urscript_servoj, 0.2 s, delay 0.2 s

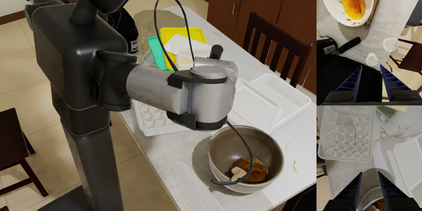R joints -76 -101 80 -129 -96 44 -118, 327 -241 166, 23 37 -90, 95 -30 12, 49. L joints -7 94 -22 -102 86 65 154, 273 480 78, 0 0 -100, -98 -17 0, 56. Camera -289 -807 978, 42 58 -70, 81 -59 -1
servoj([-1.3308, -1.7701, 1.3997, -2.2538, -1.6689, 0.7692, -2.0644]) # right
rq_move(134) # right
servoj([-0.1173, 1.6454, -0.3777, -1.7835, 1.5049, 1.1337, 2.6915]) # left
rq_move(118) # left

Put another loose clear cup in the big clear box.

rq_move(137) # right
servoj([-0.1432, 1.6197, -0.4412, -1.7624, 1.4765, 1.1001, 2.6950]) # left
rq_move(119) # left
